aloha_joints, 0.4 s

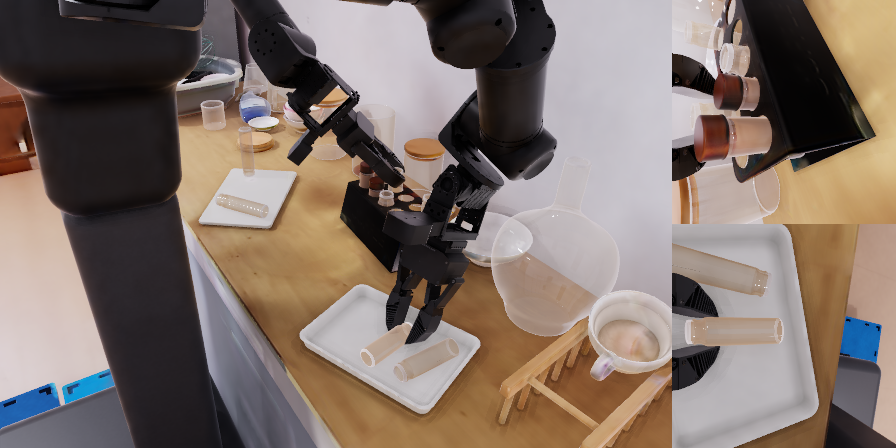R joints 94 -160 -37 -61 28 -58 23, 301 -240 19, -41 -9 -91, -21 98 0, 28. L joints 94 143 53 -104 -83 1 -32, 482 45 111, 59 -40 -71, 56 83 0, 36. Camera -85 -708 580, 42 74 -53, 87 -49 0
[1.647, 2.494, 0.932, -1.814, -1.447, 0.019, -0.559, 0.38, 1.644, -2.794, -0.642, -1.069, 0.486, -1.008, 0.408, 0.29]

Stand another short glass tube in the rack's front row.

[1.597, 2.467, 0.939, -1.872, -1.420, -0.010, -0.577, 0.41, 1.576, -2.751, -0.654, -1.163, 0.493, -0.971, 0.429, 0.16]
